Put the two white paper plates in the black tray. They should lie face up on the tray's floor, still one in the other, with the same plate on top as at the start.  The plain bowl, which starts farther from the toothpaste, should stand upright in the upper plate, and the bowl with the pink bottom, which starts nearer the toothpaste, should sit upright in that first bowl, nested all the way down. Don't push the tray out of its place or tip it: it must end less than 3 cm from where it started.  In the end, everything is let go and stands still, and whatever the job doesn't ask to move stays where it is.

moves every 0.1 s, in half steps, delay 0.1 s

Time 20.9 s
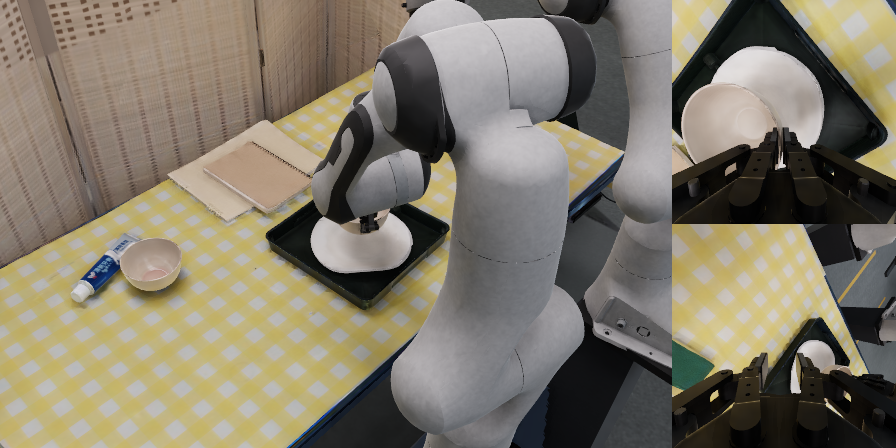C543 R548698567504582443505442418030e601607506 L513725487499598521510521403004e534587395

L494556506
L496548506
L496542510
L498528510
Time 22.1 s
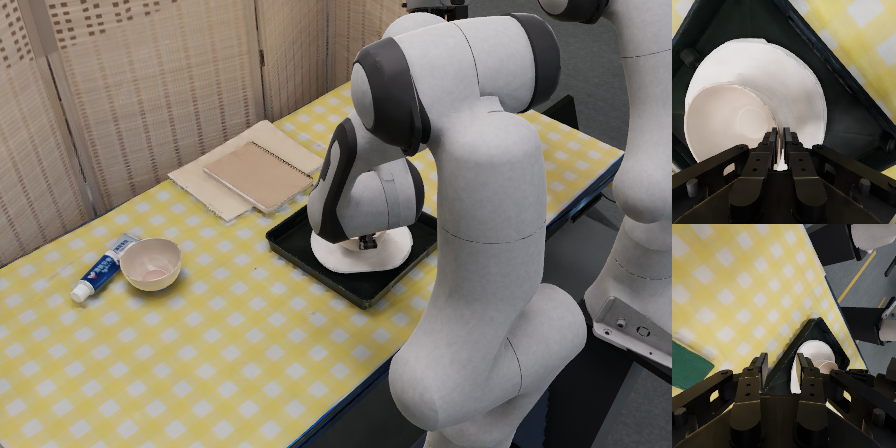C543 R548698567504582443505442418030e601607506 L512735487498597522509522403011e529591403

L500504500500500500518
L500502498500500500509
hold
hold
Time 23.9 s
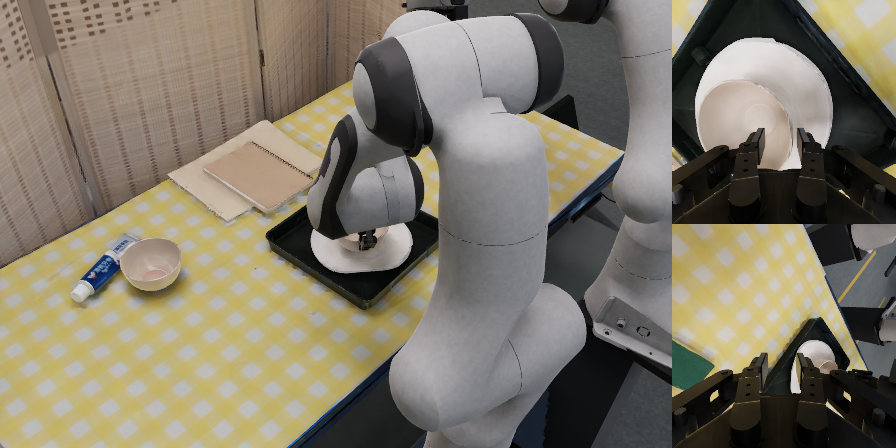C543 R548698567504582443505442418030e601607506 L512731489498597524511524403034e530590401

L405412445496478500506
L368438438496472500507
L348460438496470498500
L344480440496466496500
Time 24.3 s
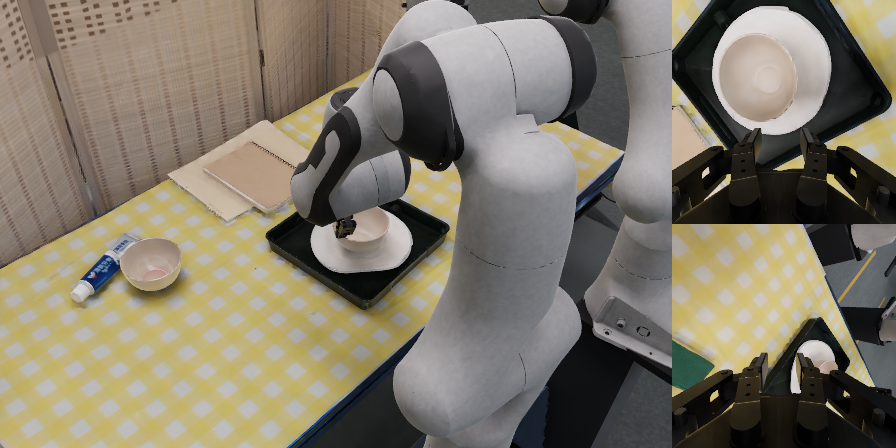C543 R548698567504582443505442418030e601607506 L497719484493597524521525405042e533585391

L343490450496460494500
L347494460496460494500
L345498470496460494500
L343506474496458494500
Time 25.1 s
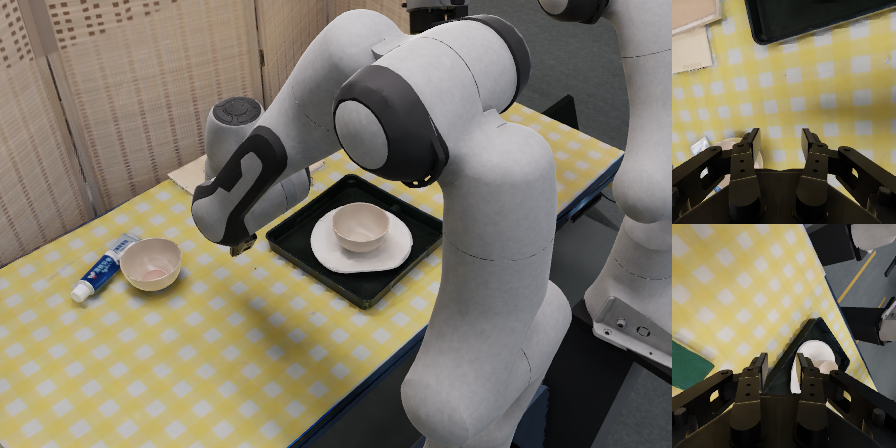C543 R548698567504582443505442418030e601607506 L447716468484597519559525423043e521588391

L352534482498478494500
L382536491498484494500
L406534497498488494500
L446524506498494492500
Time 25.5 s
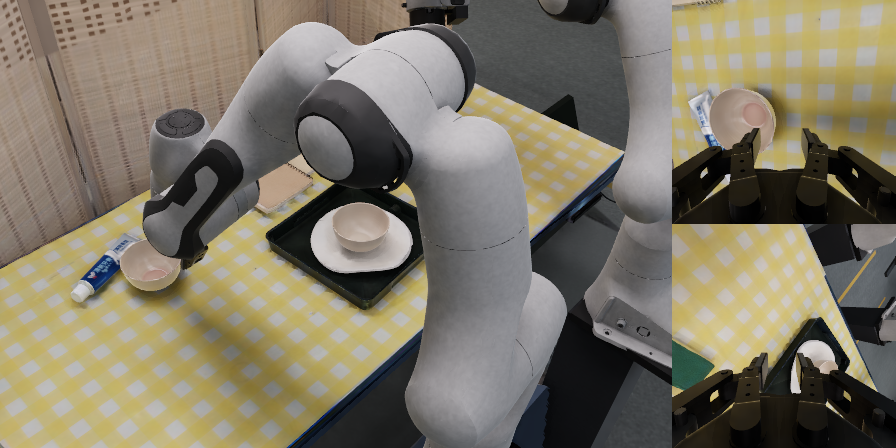C543 R548698567504582443505442418030e601607506 L426720463481597517568525431043e511593395

L474514513498498492500
L492504514500500492500
L500500512500502494500
L502498510500502494500
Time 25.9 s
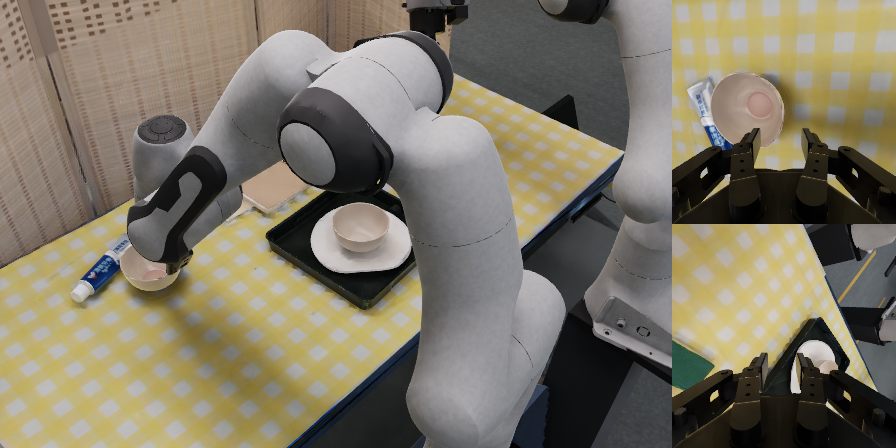C543 R548698567504582443505442418030e601607506 L420722463481597516570524432043e507596397

L504498508500502494500
L502500510
L502500508
L502502506
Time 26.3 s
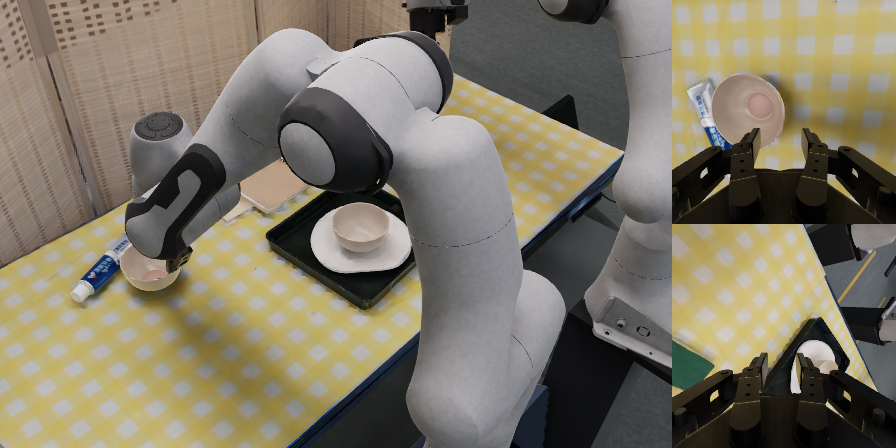C543 R548698567504582443505442418030e601607506 L420722464483597515570523432043e507596397

hold
hold
hold
hold
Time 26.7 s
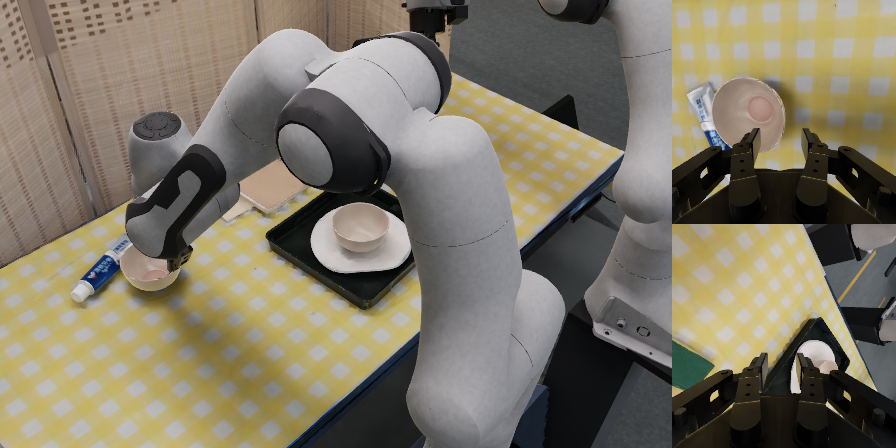C543 R548698567504582443505442418030e601607506 L421722464484597516570522432043e506597397

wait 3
L502514502
L504530504
L502552508
L498570512
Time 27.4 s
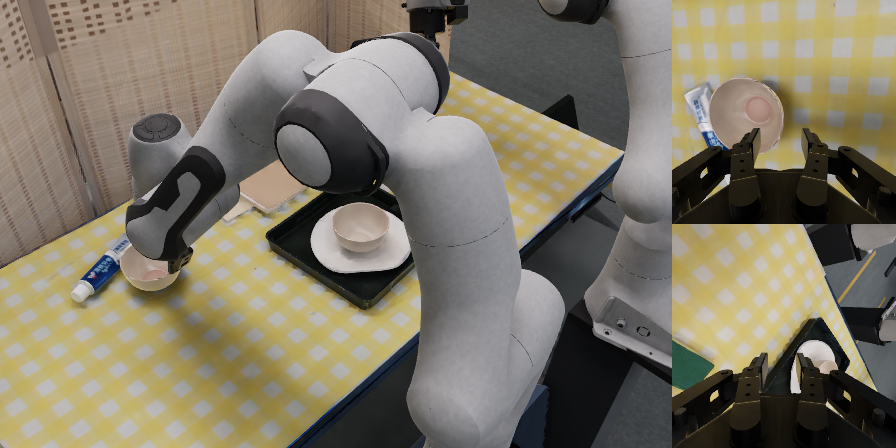C543 R548698567504582443505442418030e601607506 L421724464485598515570521431043e505597398

L492568514
L488562516
L486546516
L486534516
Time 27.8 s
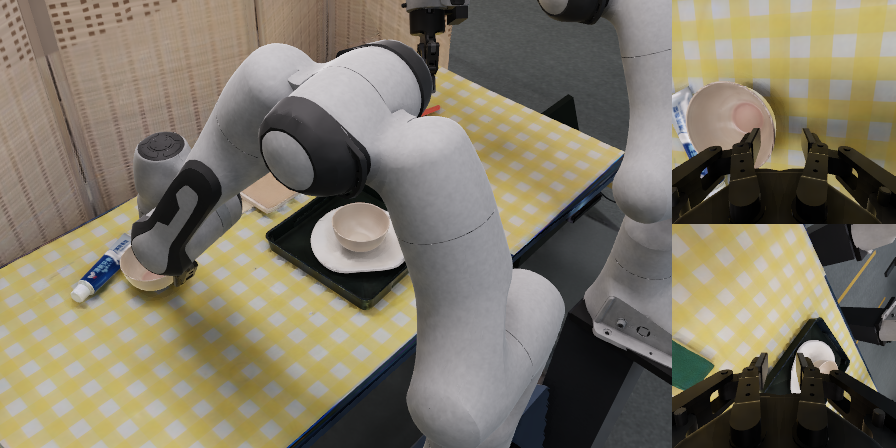C543 R548698567504582443505442418030e601607506 L422733465486598515570520431043e502601401

L488518512
L490508510
L492502508
L492500508
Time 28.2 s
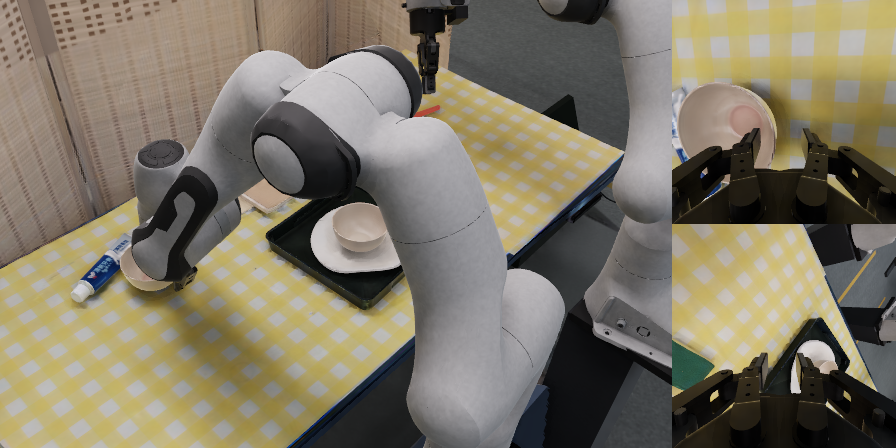C543 R548698567504582443505442418030e601607506 L421737466486598515570520431043e499604403

L494500506
L496502506
L498502504502498502460
L500502502500498500460
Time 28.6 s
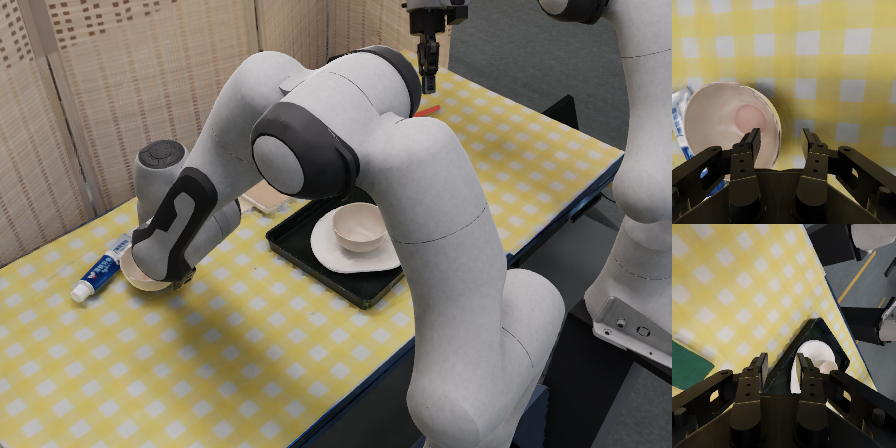C543 R548698567504582443505442418030e601607506 L420736466484598516569522432041e499604403

L502502502500498500461
L502500500500500500470
L500498500500500500480
L500498500500498500489
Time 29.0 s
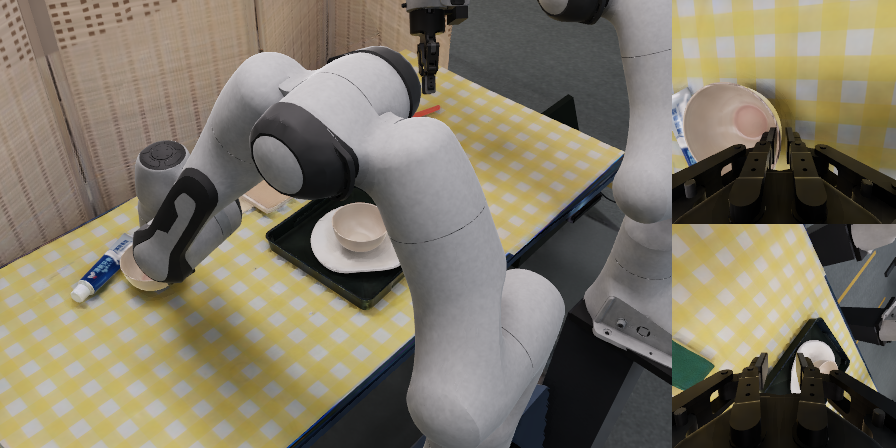C543 R548698567504582443505442418030e601607506 L420737467484597516569522432008e499604403

L500498498500498500495
L500500498500498500495
L500500498500500500495
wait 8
L500476498
L500452498
L514414500500502500495
L530382503498504500495
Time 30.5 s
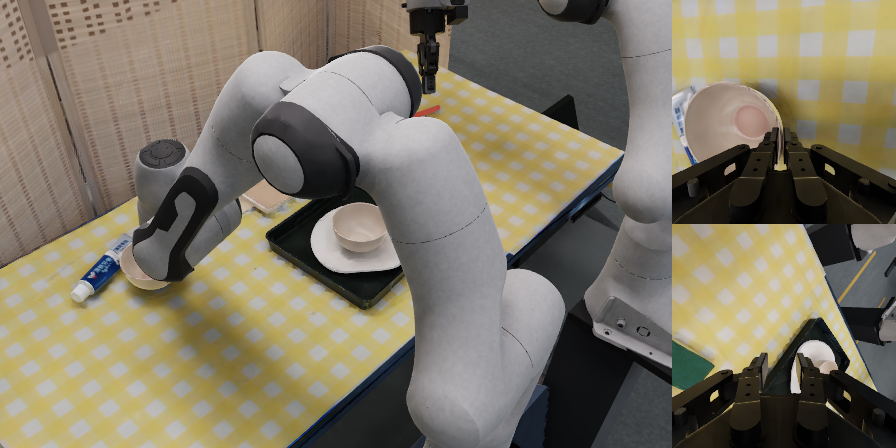C543 R548698567504582443505442418030e601607506 L419735467484597517570523432006e500603402

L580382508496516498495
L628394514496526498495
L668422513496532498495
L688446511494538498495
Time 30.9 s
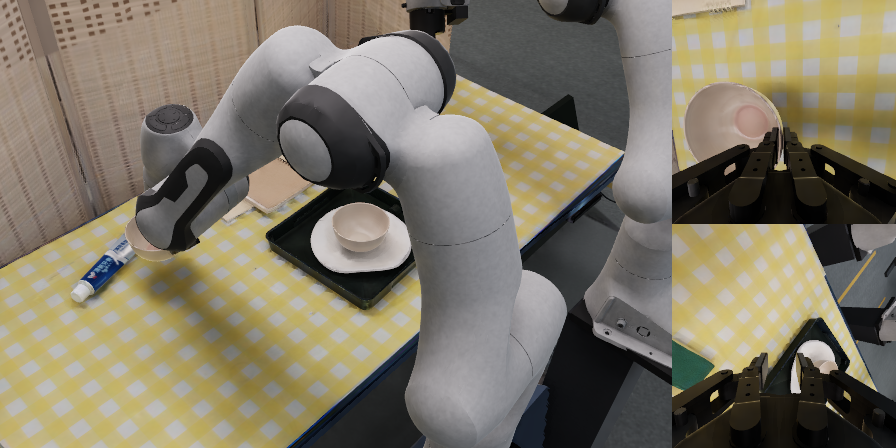C543 R548698567504582443505442418030e601607506 L427720472484597519565525428003e509596398

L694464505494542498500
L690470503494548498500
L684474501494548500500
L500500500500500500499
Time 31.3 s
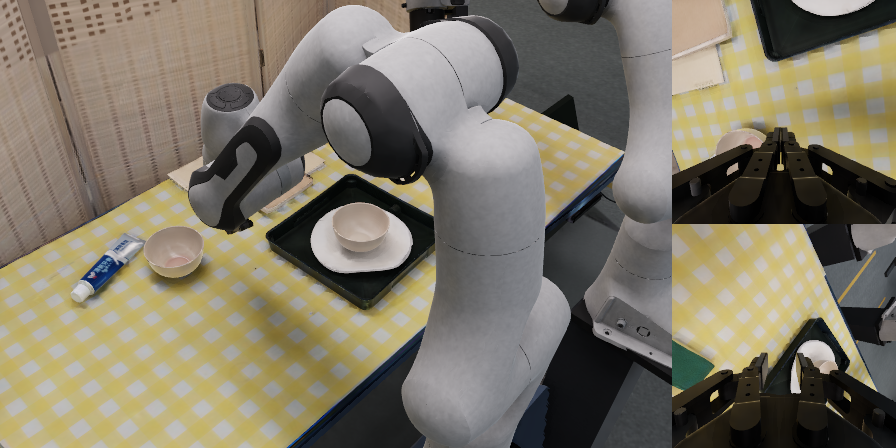C543 R548698567504582443505442418030e601607506 L453715478489597521550524417002e520589393

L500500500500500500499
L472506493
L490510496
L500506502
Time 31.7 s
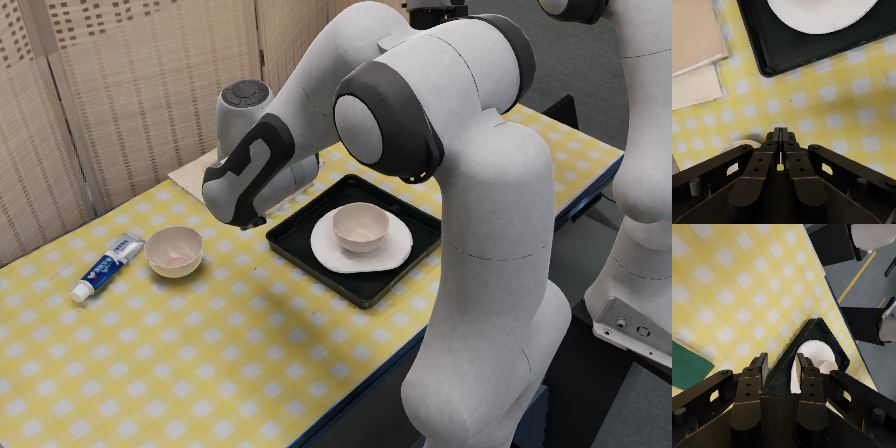C543 R548698567504582443505442418030e601607506 L457714478489597521549524416002e523588392

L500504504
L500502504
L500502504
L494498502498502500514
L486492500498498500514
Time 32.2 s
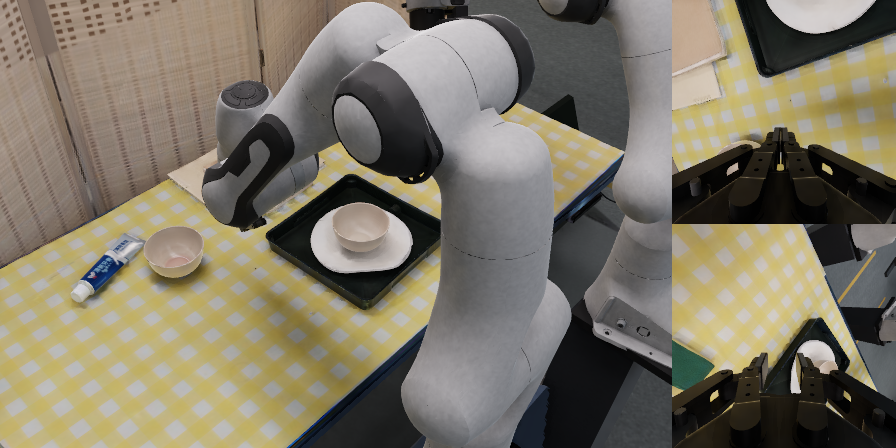C543 R548698567504582443505442418030e601607506 L457714478489597521549524416003e523588392

L478490497498496500527
L472488493498492500518
L464492487496490500527
L458496483496486498521
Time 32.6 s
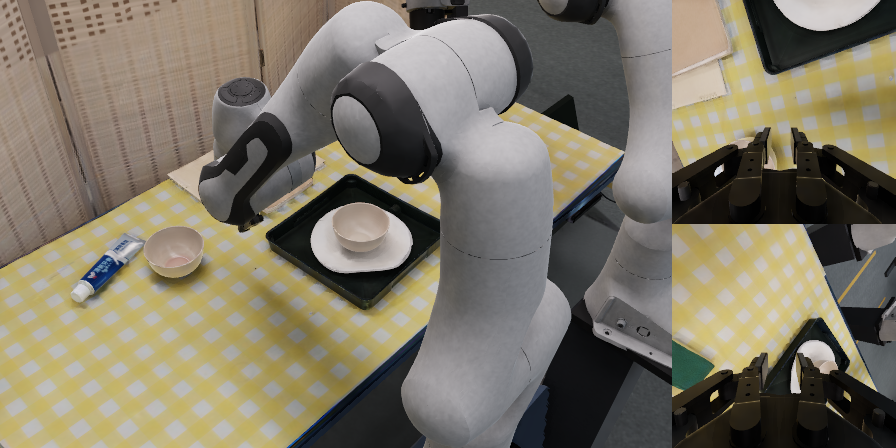C543 R548698567504582443505442418030e601607506 L454713479488597522549525417026e522588392

L439508476494478498512
L423518472492468498500
L407538469492466498500
L399554469492464498500
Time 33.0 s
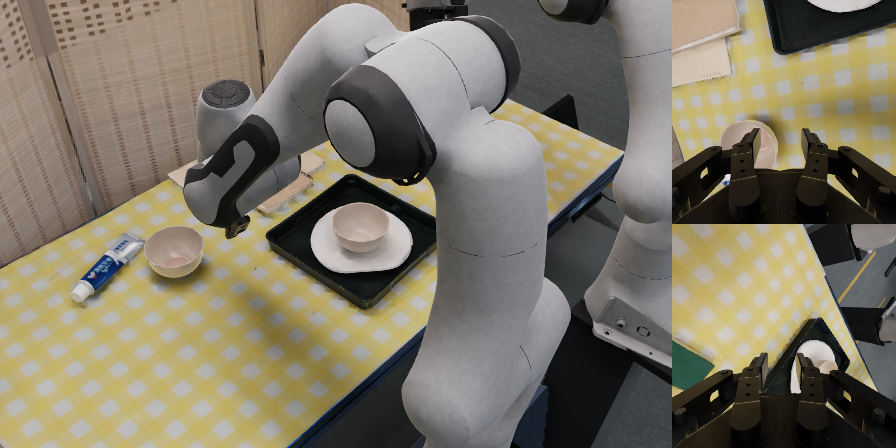C543 R548698567504582443505442418030e601607506 L446713476486597521557525422043e519589393

L415560476492472496500
L430560484494480498500
L456542495496488500500
L474522501496492500500
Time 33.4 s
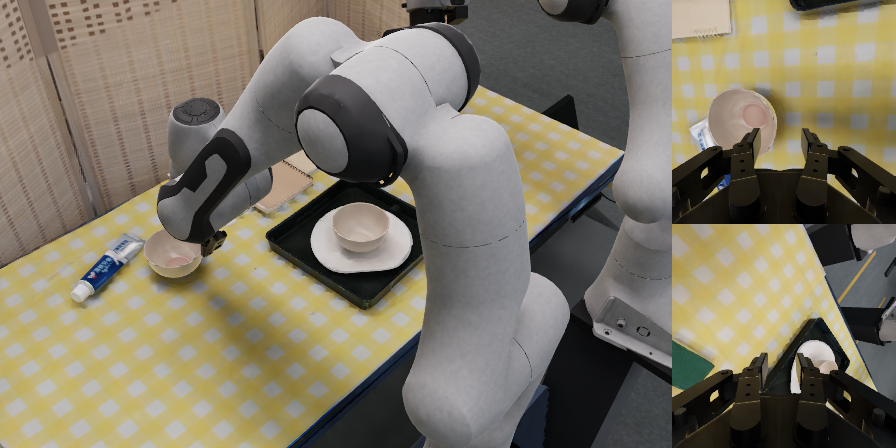C543 R548698567504582443505442418030e601607506 L434721472485597517567522429042e512594397

L486506502
L490496500
L494494498
L494494496
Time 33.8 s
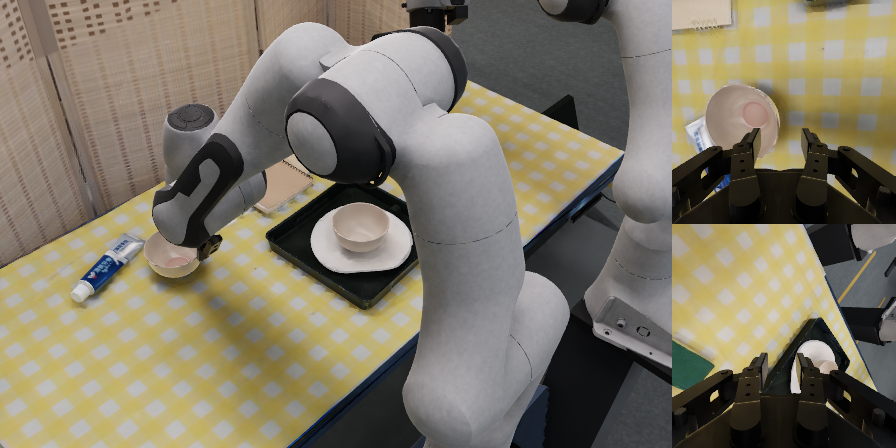C543 R548698567504582443505442418030e601607506 L433724473485598517568522430042e510596399

L496496496
L498498494
L500500494
L502500496
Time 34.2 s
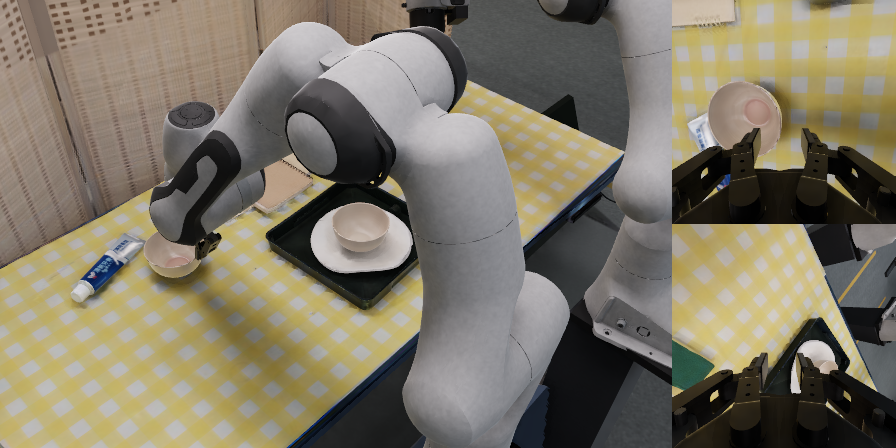C543 R548698567504582443505443418030e601607506 L432723473484598516569522431042e510596399

hold
hold
hold
hold
